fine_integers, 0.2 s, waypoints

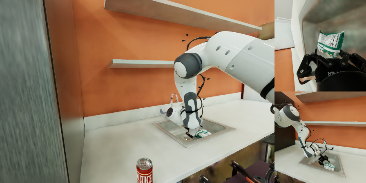R 540 -295 58, -4 -81 -59, -1 59 -81, 88. Camera -49 456 513, 92 -37 -13, -38 -93 -4
53954,-29462,5764,-139,-27633,14005,8757

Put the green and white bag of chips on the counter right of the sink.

53953,-31934,5455,-223,-27527,14054,8758
